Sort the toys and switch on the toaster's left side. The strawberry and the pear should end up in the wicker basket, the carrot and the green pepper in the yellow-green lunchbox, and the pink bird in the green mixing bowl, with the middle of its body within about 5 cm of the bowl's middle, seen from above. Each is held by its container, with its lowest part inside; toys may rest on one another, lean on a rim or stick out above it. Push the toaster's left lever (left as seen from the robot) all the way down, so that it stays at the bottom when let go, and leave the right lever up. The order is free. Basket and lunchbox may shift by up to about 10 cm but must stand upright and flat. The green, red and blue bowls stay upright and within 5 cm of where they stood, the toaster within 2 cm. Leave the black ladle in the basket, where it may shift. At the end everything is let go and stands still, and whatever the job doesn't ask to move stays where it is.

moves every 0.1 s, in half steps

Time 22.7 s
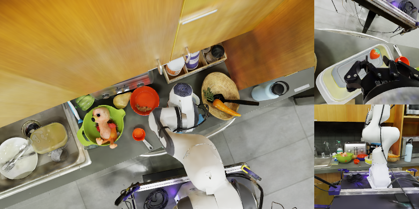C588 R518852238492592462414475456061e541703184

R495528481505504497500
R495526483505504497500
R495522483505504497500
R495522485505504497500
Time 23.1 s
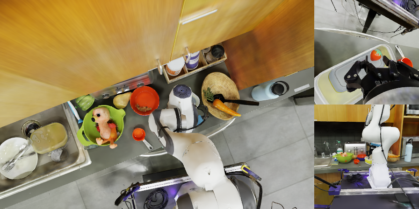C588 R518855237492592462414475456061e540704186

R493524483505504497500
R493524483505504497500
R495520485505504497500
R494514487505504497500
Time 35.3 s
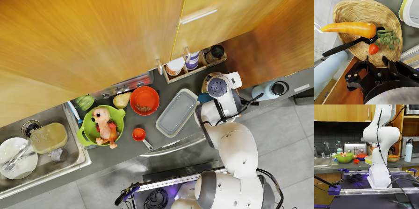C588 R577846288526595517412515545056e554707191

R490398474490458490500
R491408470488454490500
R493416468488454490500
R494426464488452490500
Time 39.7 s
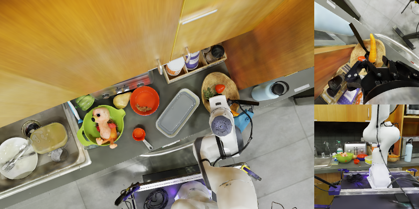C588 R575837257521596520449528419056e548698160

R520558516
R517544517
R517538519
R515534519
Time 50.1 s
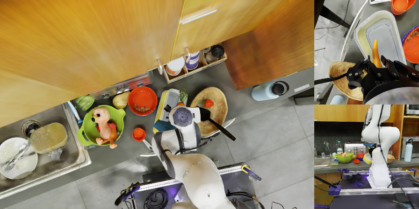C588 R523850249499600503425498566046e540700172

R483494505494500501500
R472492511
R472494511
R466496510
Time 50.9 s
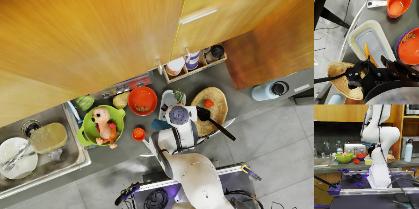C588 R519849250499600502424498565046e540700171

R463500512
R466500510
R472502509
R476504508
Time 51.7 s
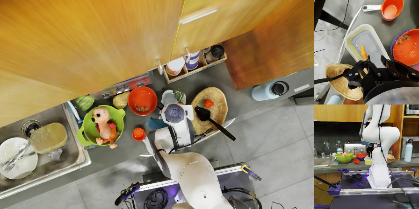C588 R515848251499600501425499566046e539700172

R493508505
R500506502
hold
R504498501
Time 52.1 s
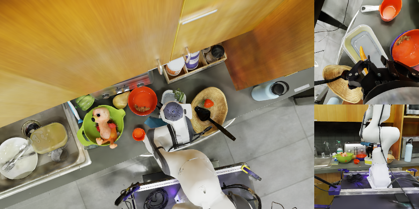C588 R514849251498600500425499566046e539700175

R506496501
R506496501
R506496499
R506496499
R506496499
R506496499
R504496499
R504496499
R502496498
R502496498
R502496498
R502496498
R502496498
R502498498
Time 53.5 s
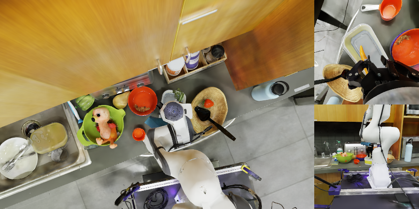C588 R514849252499600500425499566046e539700174

R503500496
R503500494
R503502494
R503502496
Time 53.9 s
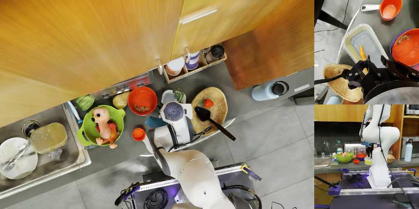C588 R514849251499600500425499566046e539700174

R500500498
hold
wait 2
R500470500
R500440500
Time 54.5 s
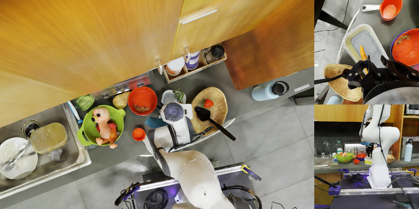C588 R515848251499600500425499566046e539700172

R467412502506496499500
R434392507512492500500
R401408507512490502460
R384430504509492504460
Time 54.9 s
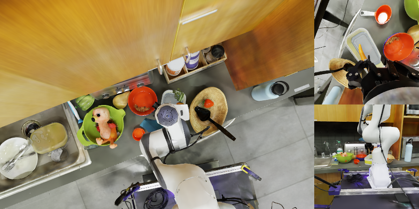C588 R509835252502600507422497563038e538698161

R379454505505494505460
R406476506501498504470
R406486512499498506487
R404488515499498504495
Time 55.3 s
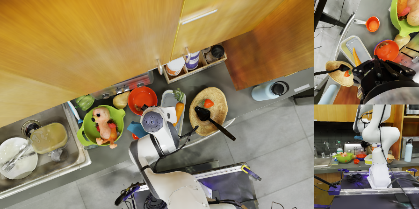C588 R497830252501599511421494561001e536698157

R391488517501496504500
R404494515
R396502516497496504500
R391506519497494504500
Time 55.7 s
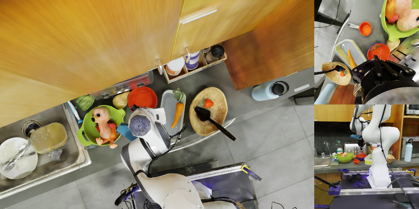C588 R487827253502599516420492559000e535698158

R378506521499494504500
R395510518497496506500
R391512517497496506500
R387512519497494506500
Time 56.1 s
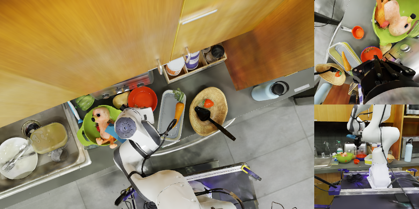C588 R475826254502598519418490557000e533699163

R376512521497494504500
R391514517495496505500
R387518517495496505500
R385520518497496506500
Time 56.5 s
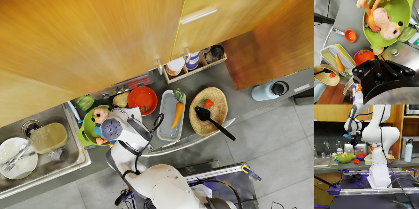C588 R464825256501598522417489554000e532700169

R377520519497496504500
R394520514495496503500
R390522513495496503500
R385524516497496504500
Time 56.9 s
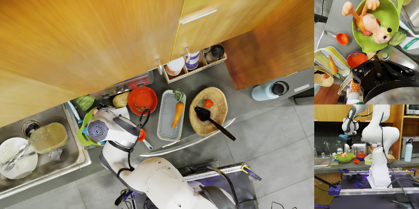C588 R452825257501597525415487552000e529702176

R377526517499496504500
R394528514495498503500
R394532516495496503500
R391536519498496502500
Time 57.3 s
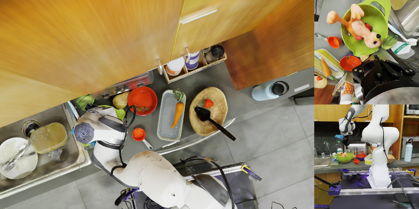C588 R440825258500596528414485549000e526705183

R386538523500496502500
R392560524500496502500
R404580526500496502500
R430594528
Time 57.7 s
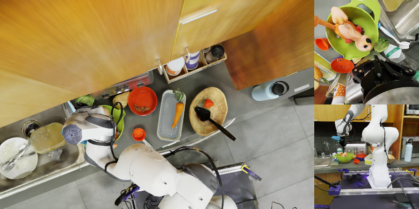C588 R429829261499595532413484546000e520710190

R448602527496498501500
R461596528
R465590524
R472574511
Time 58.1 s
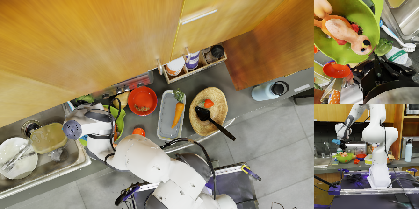C588 R427839264499595532412484545000e516715196

R478562500
R484548487
R490538478
R495532471
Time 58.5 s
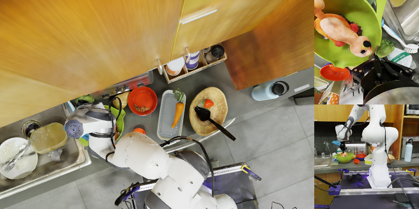C588 R427842264499595532412484545000e516717197

R500532467
R504530464
R508526465
R510520465
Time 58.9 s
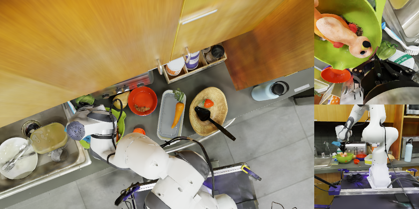C588 R428844261498595531412484545000e516716197

R512518466
R511516470
R506516475
R503516480
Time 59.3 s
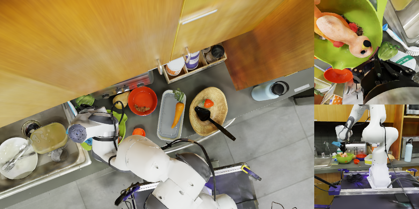C588 R429844259498595531412484545000e516715196

R501516482
R499518484
R498518486
R498516486
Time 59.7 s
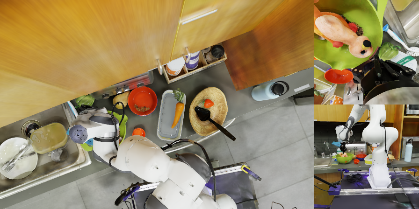C588 R430844258498595530412484545000e516715196

R498512489
R495508493
R496504497
R496502501
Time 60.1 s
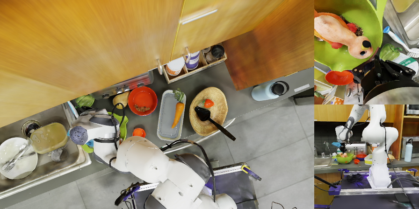C588 R430845257498595530412484545000e516715195

R498502502
R497502504
R497502504
R498502502
R496502501
R496502501
R496502501
R496502501
R496502501
R496502501
R496502501
R496502501
R496502501
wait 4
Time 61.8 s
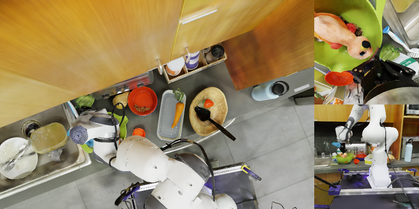C588 R429846257498595530413484546000e516715196

hold
hold
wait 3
R495478503
R491460506
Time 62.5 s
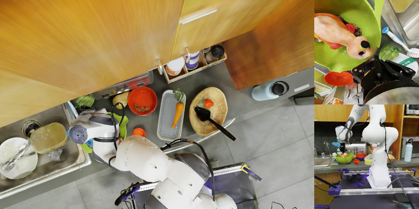C588 R428845257497596529413483546000e515716196

R473444505505502493540
R461436503511506484540
R446440497514510478540
R436448493514514476540
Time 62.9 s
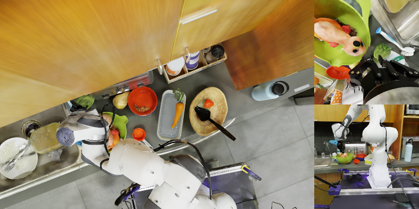C588 R422837257504594533412487547034e513716194

R448468495511512482540
R452496508511512486540
R462514520510512488535
R467522527510512488522
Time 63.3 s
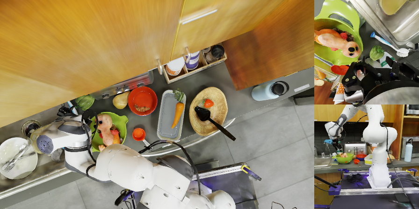C588 R415835255512593535414492550082e506719193

R475518528512510490509
R477514526512508490500
R481510525512508492500
R483506525512506492500
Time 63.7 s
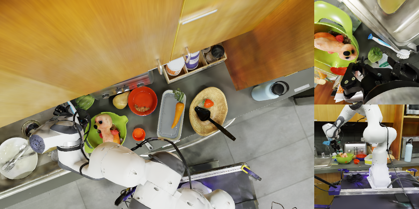C588 R411838256517592536415495552087e500724195

R484504524512506492500
R486504524512506492500
R486504524514506492500
R488502522511506494500
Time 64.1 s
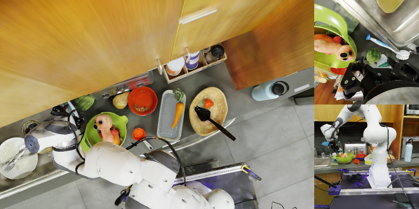C588 R408839256520591537416497553087e497728195

R492500521511504496500
R498496520511504498500
R502494521511504498500
R507492519511504498500
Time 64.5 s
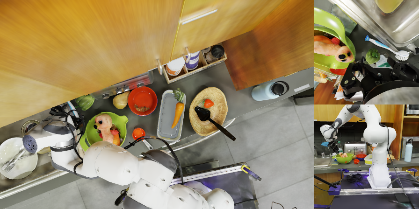C588 R407840257521590538416497554087e496729195

R507492519509504497500
R503494515507502497500
R503496509
R499500504
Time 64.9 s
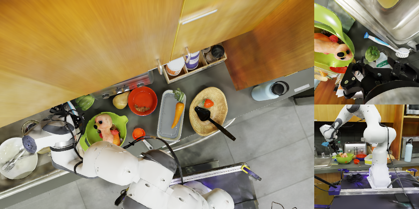C588 R408839259522589541416496555087e495729195

hold
hold
hold
hold
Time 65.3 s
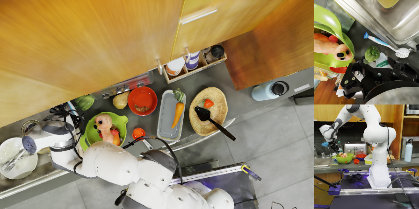C588 R408839259523588541417496555087e495730196

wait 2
R508514510496496497500
R515530517493492495500
R518542524491490492500
R518552525491490494500
R514554527492492499500
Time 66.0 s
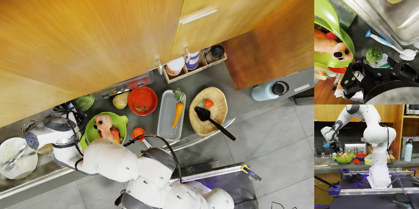C588 R411844261526588540415500553087e494732197

R510552526494494501500
R503536519495494503500
R501532516495494503500
R500528514497494504500
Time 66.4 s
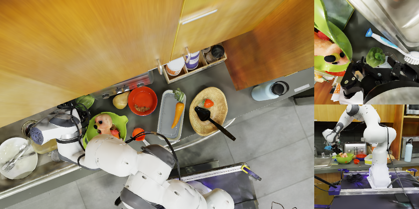C588 R413850264526588539415501553087e494735199

R502526514497494504500
R500522512497496504500
R500520510
R500518510
